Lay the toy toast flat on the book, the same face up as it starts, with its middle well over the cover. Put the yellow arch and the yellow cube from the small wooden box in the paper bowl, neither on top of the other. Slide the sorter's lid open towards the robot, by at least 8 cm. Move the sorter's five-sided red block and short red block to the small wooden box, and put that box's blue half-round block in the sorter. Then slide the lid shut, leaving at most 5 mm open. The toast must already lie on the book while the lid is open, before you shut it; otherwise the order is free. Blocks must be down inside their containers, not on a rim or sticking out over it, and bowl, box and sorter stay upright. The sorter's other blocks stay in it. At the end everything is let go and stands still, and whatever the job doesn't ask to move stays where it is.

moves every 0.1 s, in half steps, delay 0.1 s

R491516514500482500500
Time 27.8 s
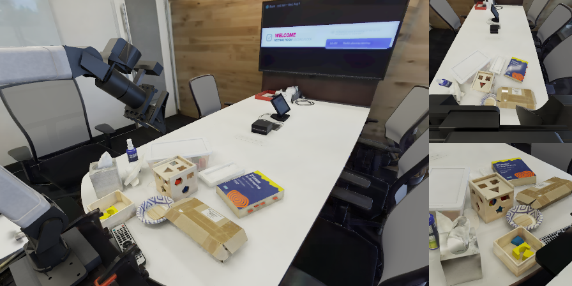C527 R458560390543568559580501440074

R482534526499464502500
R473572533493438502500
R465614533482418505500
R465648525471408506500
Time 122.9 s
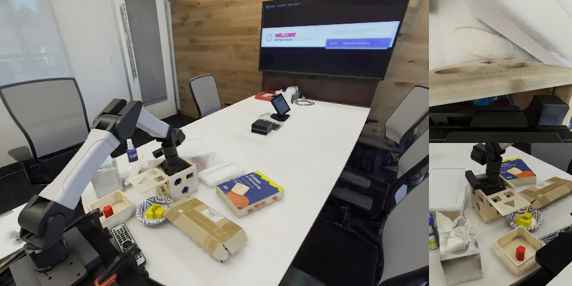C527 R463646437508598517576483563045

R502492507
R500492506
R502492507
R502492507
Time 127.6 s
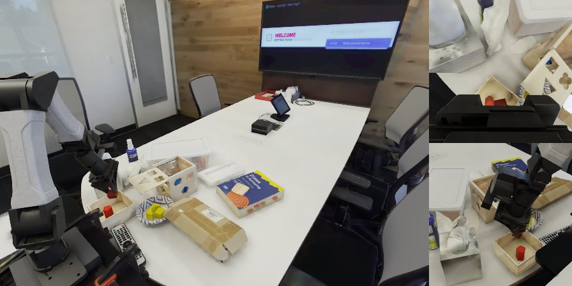C527 R400633407519591537598481495029

R498506499
hold
hold
hold
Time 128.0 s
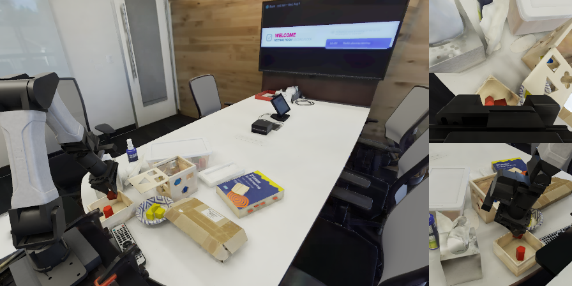C527 R399634406521591536598480494028

hold
R496510511501498503490
R494520519501496504490
R494546527499496504490
R492564537496494505490
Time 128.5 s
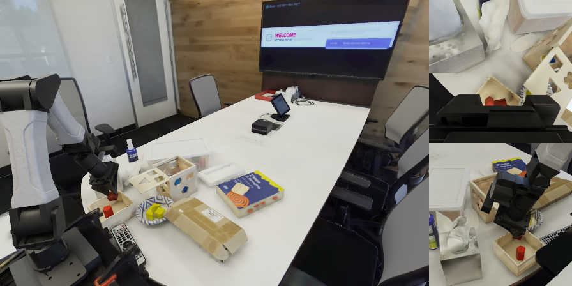C527 R400635407521591536598480494028

R496570534496494505490
R498566527498494506490
R502552513501496504490
R505544510501498503490
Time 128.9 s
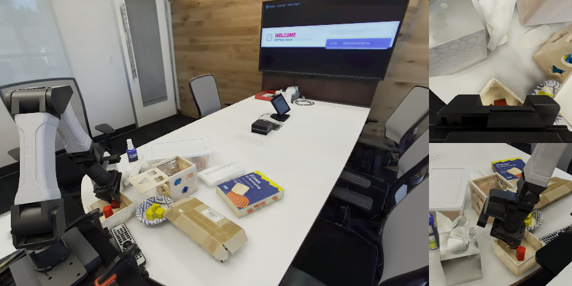C527 R399649409520593531598480497028

R506532502499498502490
R508524494496498501490
R508512496
R506504500
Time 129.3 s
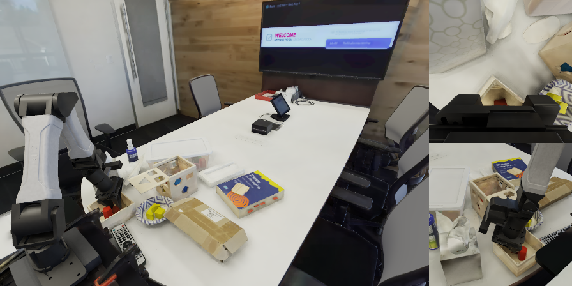C527 R399654407520593530598480497028

R506502502499498502514
R506502502499498502512
R506502502499498502511
R506502500
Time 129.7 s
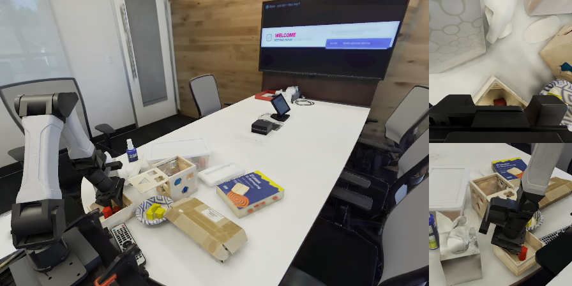C527 R399654407521593530598479497040

R504502499
hold
hold
hold
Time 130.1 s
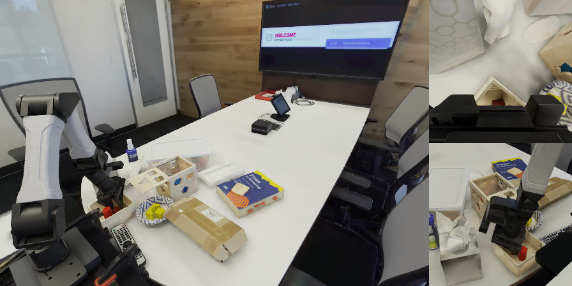C527 R400655408520593530598480497039

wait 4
R499494497
R498488499
R495464494498500499500
R494440492
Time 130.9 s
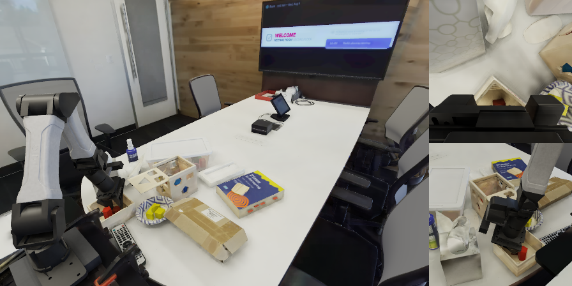C527 R400655407519594529598480498039

R497402482492500498500
R499372477490500497500
R500358475490502497500
R500356473489504496500
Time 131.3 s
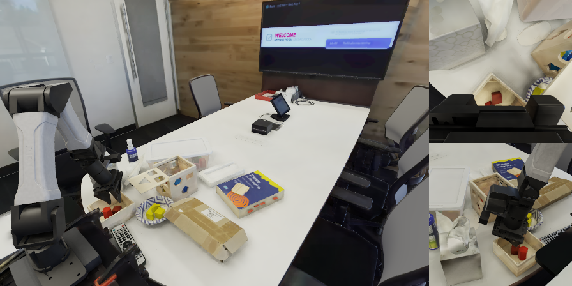C527 R400642406520594527598480499039

R512380487501526504500
R523404499513548510500
R545450495522578515500
R566484491528598519500
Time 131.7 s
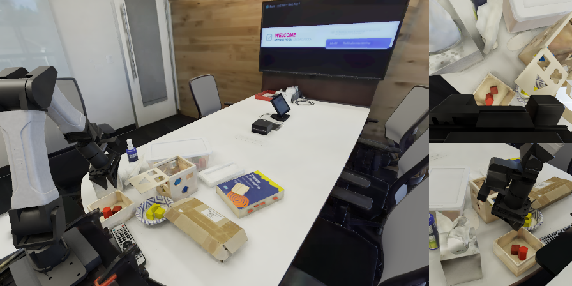C527 R402626407520594528598483487039

R577502488529606520500
R579502495530608518500
R551504510526580510500
R528510517521552507500
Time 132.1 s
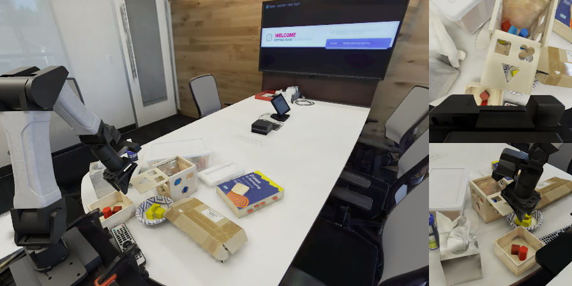C527 R413628401525594524583491445039

R508506515514526502500
R500504508508514500500
R497502503504508499500
R498500499503506499500
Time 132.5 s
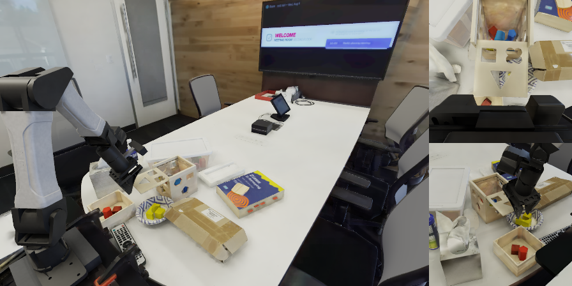C527 R417629403528593526570498429039

hold
R499502496
R501502496
hold
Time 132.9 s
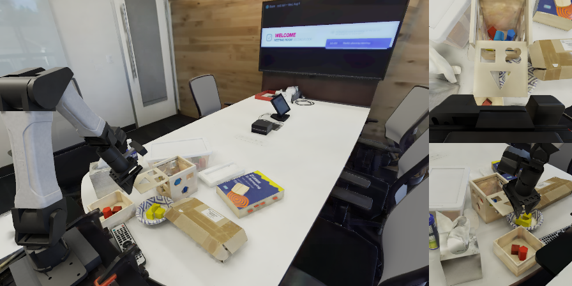C527 R417630403529592526569499427039

hold
hold
hold
hold
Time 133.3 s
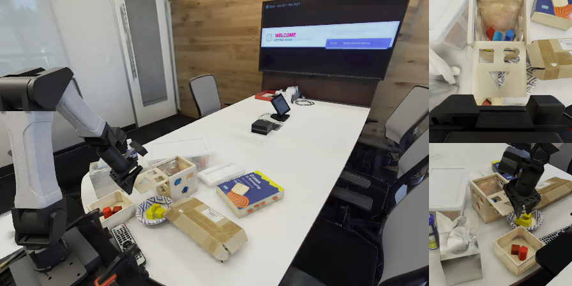C527 R417630403530592525568499427039

R501496511
R506494521502496501500
R518494537
R529492553501494503500
R545494562499494504500
R560496556496494505500
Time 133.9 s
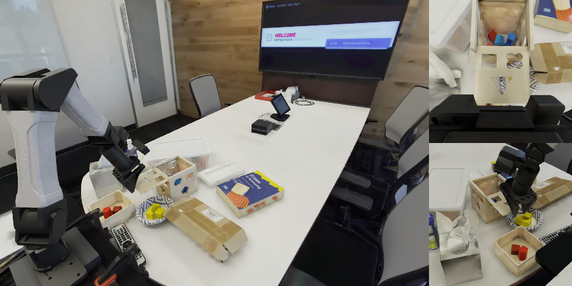C527 R418630407530592526568499427039

R567498554494494505500
R569498555495494503500
R569498555496494501500
R565500552496494501500
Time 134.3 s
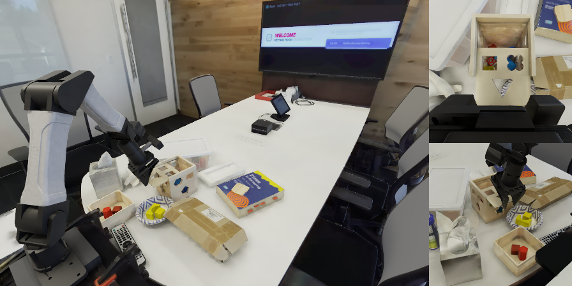C527 R430630418529592526567500426039

R554500542496494501500
R546500535496494501500
R531500522496496501500
R524502516
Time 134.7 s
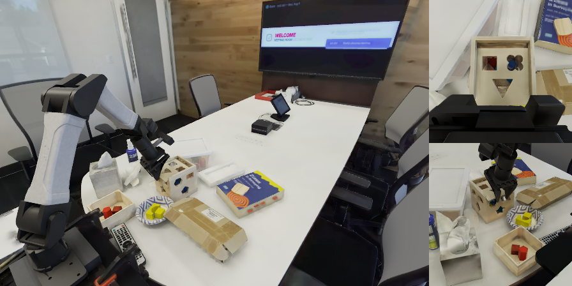C527 R438630426529592527567500426039

R515502507
R510502503
R506502500
R506500500
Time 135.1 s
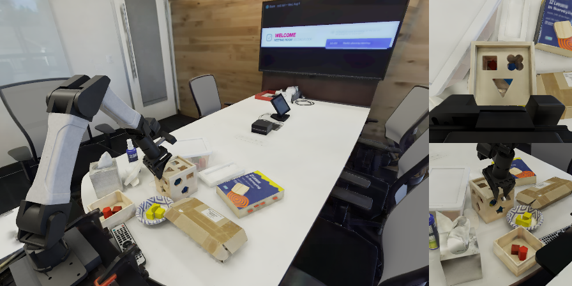C527 R440630428530592526567499426039

R506498500
R506498500
R506498502
R504498501
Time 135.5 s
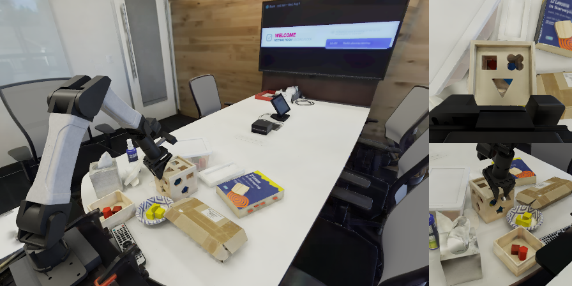C527 R440631427529592525568499427039

hold
hold
hold
hold
